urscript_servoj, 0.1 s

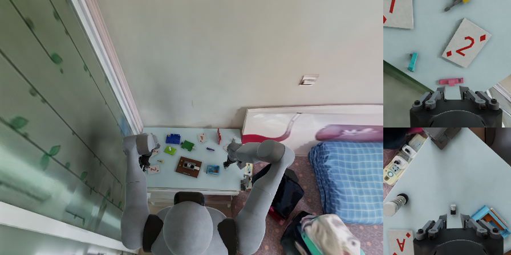R joints 53 66 -131 93 -61 25 1, 492 -227 43, 10 9 -99, -64 77 0, 28. L joints -47 -81 151 -74 -104 42 35, 441 365 46, -31 31 -90, -72 -69 1, 29. Camera -103 -24 1396, 56 3 -83, 3 -100 -2
servoj([0.9280, 1.1448, -2.2925, 1.6157, -1.0707, 0.4303, 0.0259]) # right
rq_move(176) # right
servoj([-0.8232, -1.4188, 2.6387, -1.2878, -1.8238, 0.7399, 0.6129]) # left
rq_move(173) # left

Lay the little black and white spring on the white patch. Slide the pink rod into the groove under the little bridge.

rq_move(175) # right
servoj([-0.8160, -1.4251, 2.6495, -1.2849, -1.8427, 0.7379, 0.6034]) # left
rq_move(177) # left
